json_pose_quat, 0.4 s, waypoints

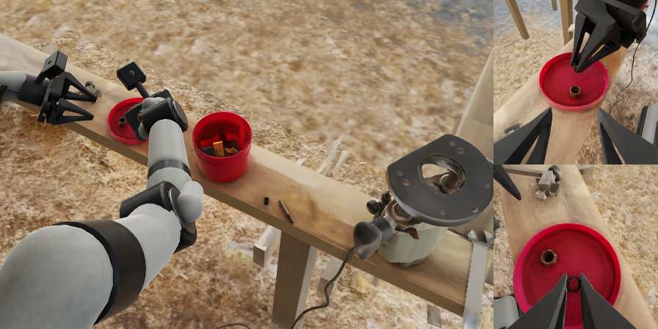R 545 169 29, 25 65 -71, 93 -36 0, 14. L 499 262 59, 44 -77 -47, -87 -50 1, 47. Camera -14 -384 921, 51 27 -82, 47 -88 0
{"right": {"position": [0.545, 0.169, 0.029], "rotation": [0.213, -0.762, -0.526, -0.313], "gripper": 0.014}, "left": {"position": [0.499, 0.262, 0.059], "rotation": [0.259, 0.744, -0.429, 0.443], "gripper": 0.047}}

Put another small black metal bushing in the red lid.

{"right": {"position": [0.544, 0.174, 0.021], "rotation": [0.216, -0.762, -0.525, -0.311], "gripper": 0.000}, "left": {"position": [0.500, 0.262, 0.059], "gripper": 0.049}}
